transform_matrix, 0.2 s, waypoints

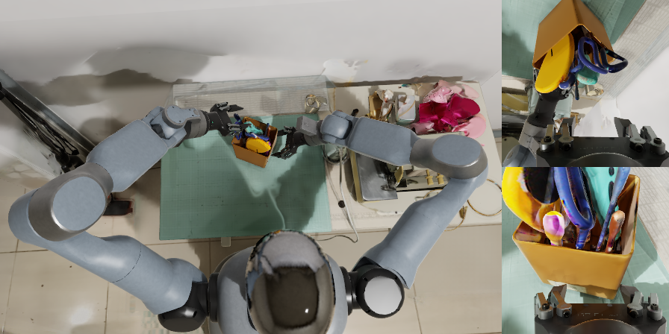R 491 -41 37, 14 60 -79, 98 -21 1, 73. L 502 56 269, 37 -66 -65, 91 40 11, 54. Camera 37 49 1267, 29 0 -96, -5 -100 -1
right matrix: 0.159 0.978 0.136 0.491 0.775 -0.209 0.596 -0.041 0.611 0.010 -0.791 0.037; gripper: 0.073
left matrix: -0.192 0.911 0.366 0.502 0.635 0.400 -0.661 0.056 -0.748 0.106 -0.655 0.269; gripper: 0.054

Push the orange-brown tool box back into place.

right matrix: 0.192 0.970 0.150 0.481 0.766 -0.244 0.595 -0.034 0.613 0.001 -0.790 0.037; gripper: 0.072
left matrix: -0.192 0.911 0.366 0.502 0.636 0.400 -0.661 0.056 -0.748 0.106 -0.656 0.269
